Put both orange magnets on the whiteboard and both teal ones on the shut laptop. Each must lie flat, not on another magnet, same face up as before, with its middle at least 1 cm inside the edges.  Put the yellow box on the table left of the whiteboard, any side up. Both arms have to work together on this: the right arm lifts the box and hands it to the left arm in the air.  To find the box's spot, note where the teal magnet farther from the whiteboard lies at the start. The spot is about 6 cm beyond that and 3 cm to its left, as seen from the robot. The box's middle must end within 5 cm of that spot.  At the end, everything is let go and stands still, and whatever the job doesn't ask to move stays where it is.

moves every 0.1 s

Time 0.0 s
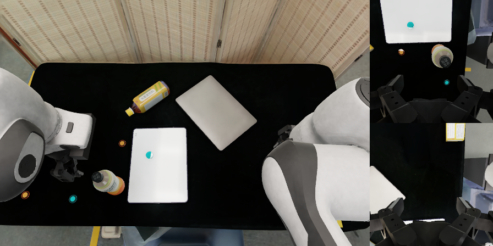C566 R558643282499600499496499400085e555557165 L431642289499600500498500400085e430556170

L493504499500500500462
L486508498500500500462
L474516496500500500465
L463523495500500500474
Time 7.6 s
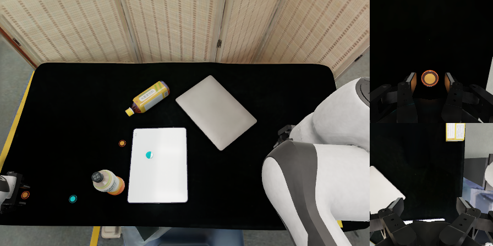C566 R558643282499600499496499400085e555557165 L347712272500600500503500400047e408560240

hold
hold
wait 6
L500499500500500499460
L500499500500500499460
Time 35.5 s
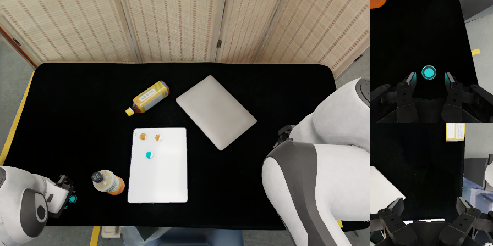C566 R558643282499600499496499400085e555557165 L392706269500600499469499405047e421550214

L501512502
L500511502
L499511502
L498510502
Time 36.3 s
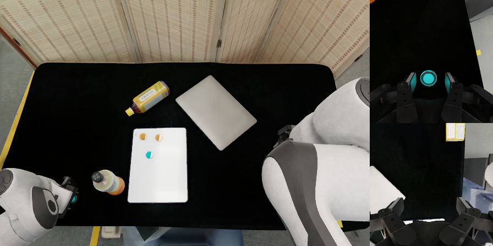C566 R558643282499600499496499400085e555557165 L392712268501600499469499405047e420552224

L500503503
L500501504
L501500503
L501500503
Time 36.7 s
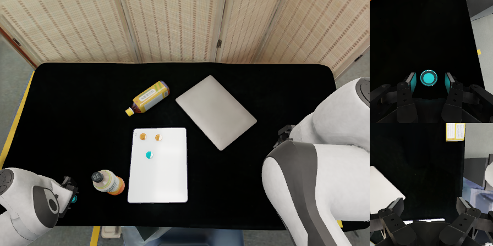C566 R558643282499600499496499400085e555557165 L392712269501600499469499405047e420552225

L501500502
hold
hold
hold
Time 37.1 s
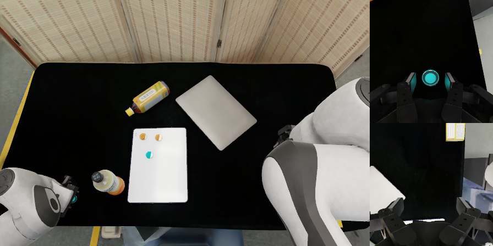C566 R558643282499600499496499400085e555557165 L392712269500600499469500405047e421552226

hold
hold
L500500499500500500460
L500500499500500500460
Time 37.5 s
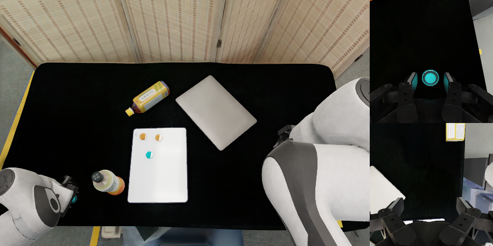C566 R558643282499600499496499400085e555557165 L392712269500600499469500405039e421552226

L500500499500500500460
L500500499500500500466
L500500499500500500473
L500500499500500500474
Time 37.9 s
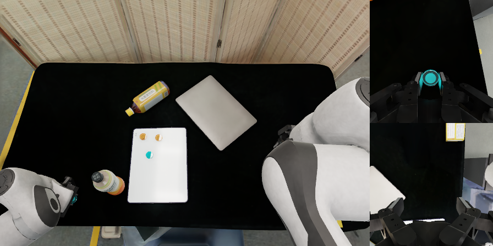C566 R558643282499600499496499400085e555557165 L392712269500600500469500405026e421552225

L500500499500500500474
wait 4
L499490502
L498480506
L498468524
L500457541
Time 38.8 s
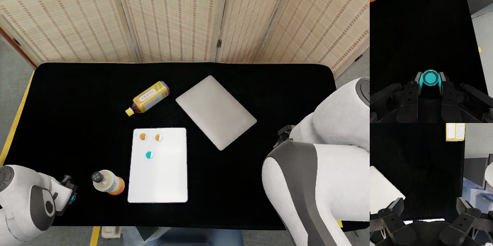C566 R558643282499600499496499400085e555557165 L392709271500600499467499406026e420551222

L504458552
L509464554
L514473550
L520482546
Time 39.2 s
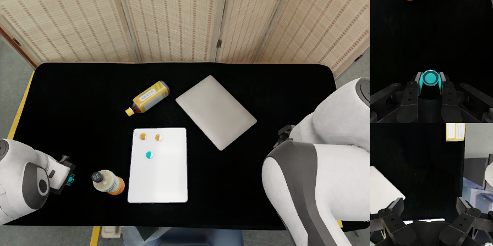C566 R558643282499600499496499400085e555557165 L393699287500600502466501406026e422550218

L524487544498497500490
L524490543498497500490
L527493541497497500490
L529495540497497500490
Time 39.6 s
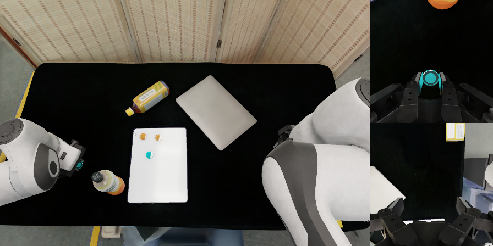C566 R558643282499600499496499400085e555557165 L400696299500600502466502406026e425550221

L530496539497497500490
L533496538497497500490
L535497537497497499490
L535497536497497499490
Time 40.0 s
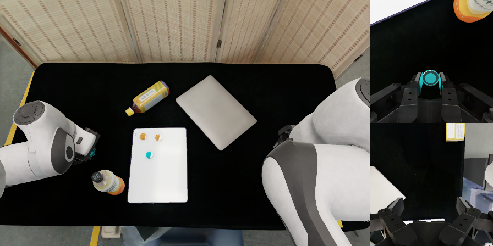C566 R558643282499600499496499400085e555557165 L410696309500600502465502406026e427552227

L537497534497496500490
L538497533497496500490
L538497532498496500490
L540498531498497500490
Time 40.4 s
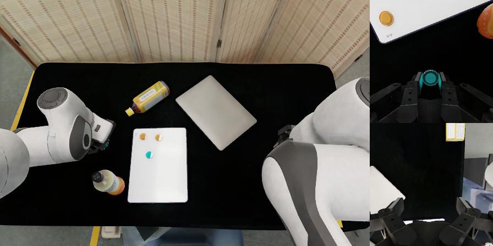C566 R558643282499600499496499400085e555557165 L422696318500600502466501406026e430553233

L540498530498497500490
L540498529498496500490
L541498528498496500490
L542498528498496500490
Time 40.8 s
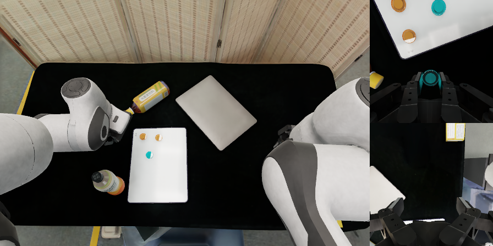C566 R558643282499600499496499400085e555557165 L434696325500600502465502406026e434555238

L542498527497496500490
L543498526497496500490
L544498526498496500490
L543499525498496500490
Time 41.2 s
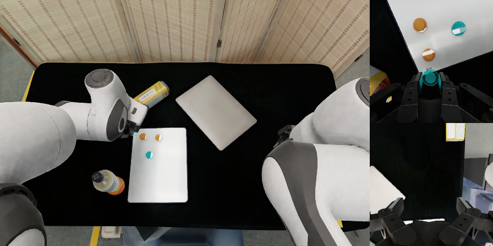C566 R558643282499600499496499400085e555557165 L447696332500600501466501406026e438558243

L544499524498497500490
L544499524498497500490
L544499524498496501490
L544499523498496501490
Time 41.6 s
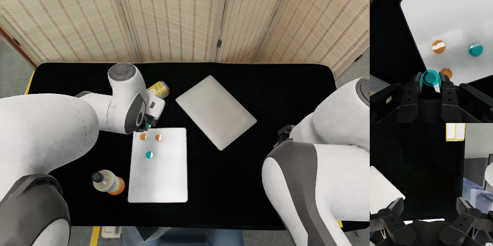C566 R558643282499600499496499400085e555557165 L461698337501600501466501406026e442561247

L545499523498496501490
L544499523498497501490
L544499523498497501490
L544499523499497501490
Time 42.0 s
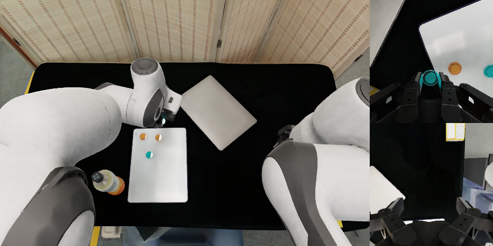C566 R558643282499600499496499400085e555557165 L475699342501600501466501406026e447565252

L543499522499496501490
L544500521499496502490
L544501521499497502490
L544501521499497502490
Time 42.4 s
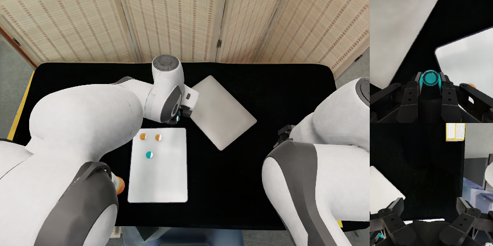C566 R558643282499600499496499400085e555557165 L489701345502600500466501406026e452570256

L544502521499497502490
L544502522499497503490
L542502521499497503490
L529500519500497503490
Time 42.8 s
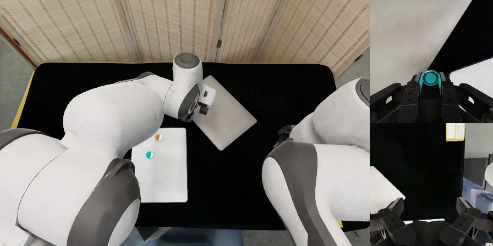C566 R558643282499600499496499400085e555557165 L503703348502600500466500406026e458576259

L524501518500497503490
L519500517500497503490
L517499516500497503490
L516498516500497503490
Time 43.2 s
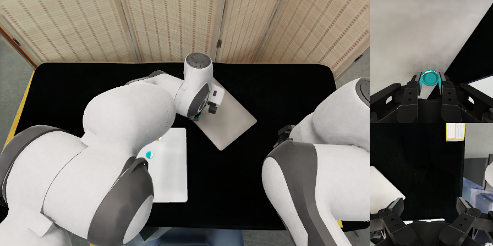C566 R558643282499600499496499400085e555557165 L510706350502600499467500406026e462580262

L510496514500498503490
L508496513500498503490
L505496512500497502490
L505496512501497502490
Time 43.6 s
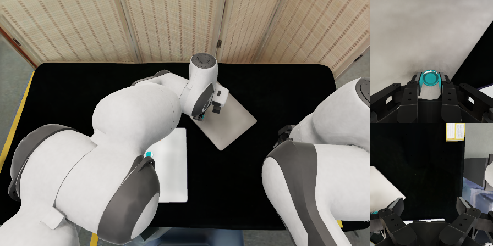C566 R558643282499600499496499400085e555557165 L513708352502600499466500406026e463583263

L505496511501497502490
L505495511501497503490
L504496511501497503490
L503497511501498503490
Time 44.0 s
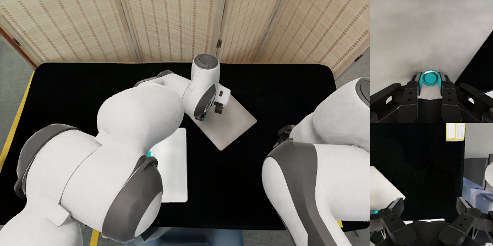C566 R558643282499600499496499400085e555557165 L515709352502600499467500406026e464584264

L501497510500498502490
L499497509500498502490
L498497509500497502490
L498497508500497503490
L498497508500497502490
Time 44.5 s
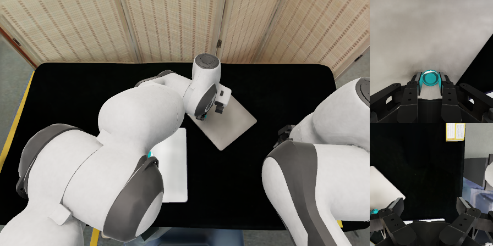C566 R558643282499600499496499400085e555557165 L515709352502600499467500406026e464585264

L498497508500498502490
L498497508
L498497507
L498497505
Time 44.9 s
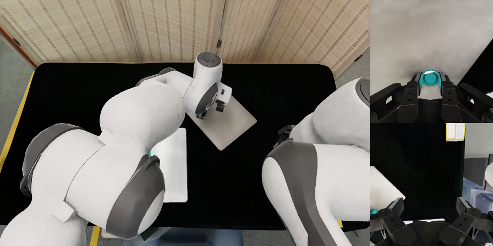C566 R558643282499600499496499400085e555557165 L515709354500600499468500405026e465586265

L498497503
L498497501
L499497499
L500497498
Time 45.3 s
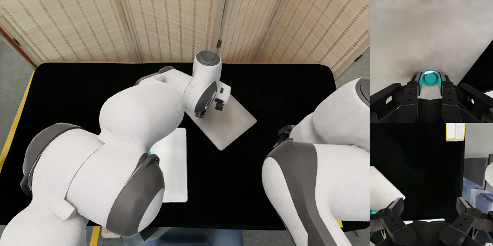C566 R558643282499600499496499400085e555557165 L514709355500600500469500405026e464586265

L501498497
L501498497
L500498498
L499498499
L499498499
L499498499
L499498499
L499498499
L499498498
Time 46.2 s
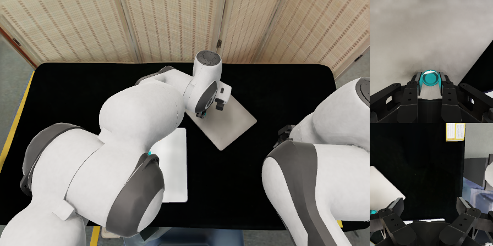C566 R558643282499600499496499400085e555557165 L515708355500600500468500405026e464586265

L499499498
L499499498
L499500498
L499500498
L499500498
L499500498500500501521
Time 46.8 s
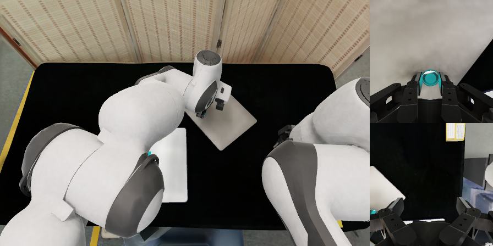C566 R558643282499600499496499400085e555557165 L515708355500600499468500405026e464586265

L499500499500500500521
L500500499500500500521
L500500500500500500513
hold
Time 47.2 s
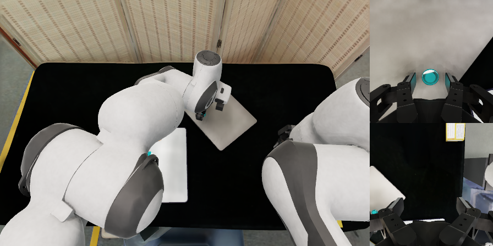C566 R558643282499600499496499400085e555557165 L514708354500600499468499405047e464585265

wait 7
L498494498
L496487497
L486480489
L477475482
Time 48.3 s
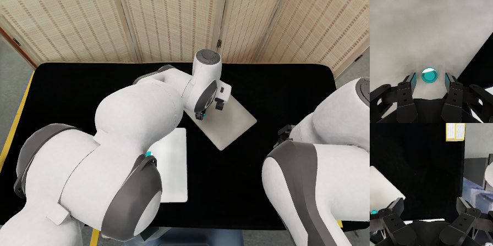C566 R558643282499600499496499400085e555557165 L513705353500600500468500405047e463583263

L467477474500499502500
L461479470501498502500
L458485468502497503500
L458488468502496503500
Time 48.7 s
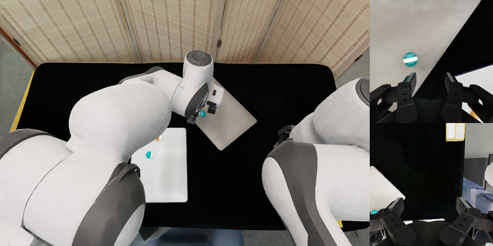C566 R558643282499600499496499400085e555557165 L504700346498600498470498405047e459574257

L458492468503495504500
L459494468503494504500
L460495469504494505500
L460496469504494505500
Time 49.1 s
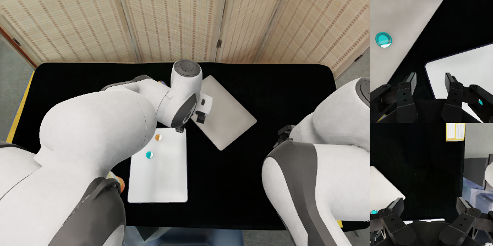C566 R558643282499600499496499400085e555557165 L493699336493600498474496404047e455567251

L461496469505494505500
L462497469505493504500
L463498469505493504500
L463499469504493504500
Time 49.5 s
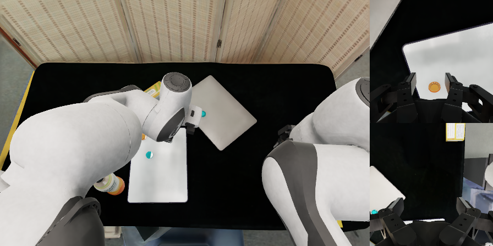C566 R558643282499600499496499400085e555557165 L481699327487599500479497402047e451562245

L463500470504494503500
L464501471504494503500
L466502473504495502500
L471502476504496502500
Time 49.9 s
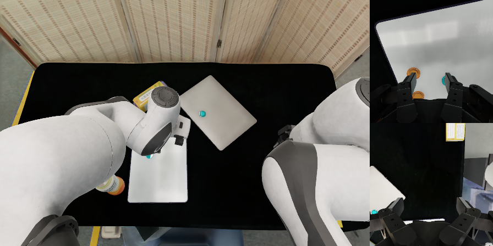C566 R558643282499600499496499400085e555557165 L470700318483599500483497402047e448558240

L476502480504496501500
L486500487503497500500
L490501491503498499500
L492501493503498499500
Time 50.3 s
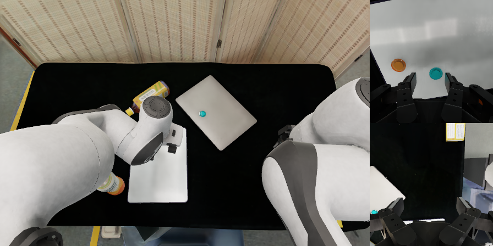C566 R558643282499600499496499400085e555557165 L465701313482598500484497401047e445556237

L492502495503498499500
L492502495503498499500
L493502497503498499500
L494503498503498499500
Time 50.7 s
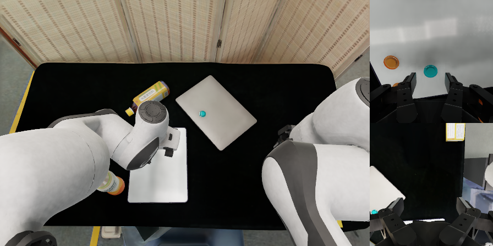C566 R558643282499600499496499400085e555557165 L463702310482598500484497401047e445556236

L494504499503498499500
L495505499503499499500
L496504501
L498502502
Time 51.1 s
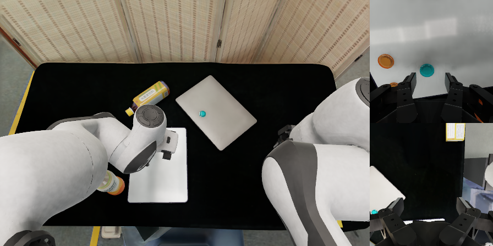C566 R558643282499600499496499400085e555557165 L461703308482598501484498401047e444556236

L499501504502498499500
L500500505502498499500
L500500505502498499500
L500500505502498499500
L500500504
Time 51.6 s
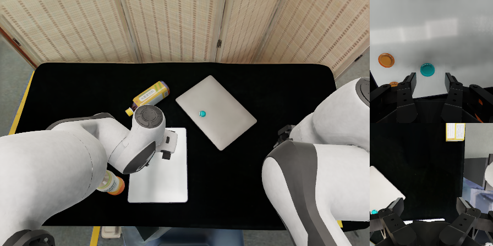C566 R558643282499600499496499400085e555557165 L461703309482598502485499401047e444556236

L500500503
L501501501
L502501500
L502501499
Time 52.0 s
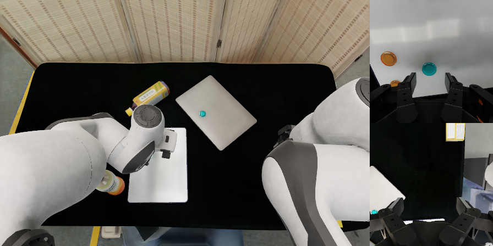C566 R558643282499600499496499400085e555557165 L461703310483598502486500401047e444556236

hold
hold
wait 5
L499507502
L499511503
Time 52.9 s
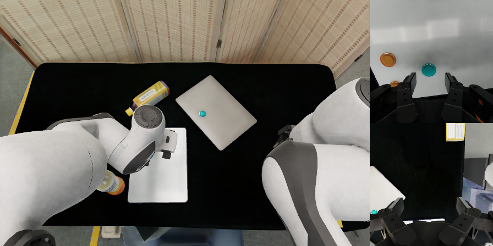C566 R558643282499600499496499400085e555557165 L461704309483598502486500401047e445556236

L498515504
L498513503
L498512503
L499511504
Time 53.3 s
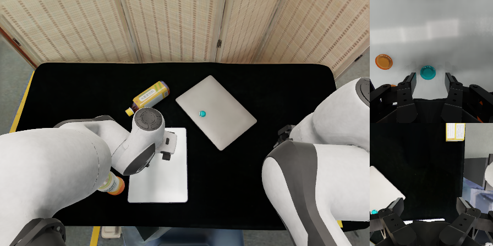C566 R558643282499600499496499400085e555557165 L461707309483598502485500401047e446557238

L500511505
L500511505
L500512505
L500509506
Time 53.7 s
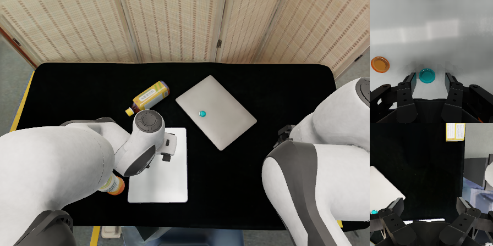C566 R558643282499600499496499400085e555557165 L461710309483599502485499401047e447558240

L500506506
L500504507
L500502507
L500501507
L500501507
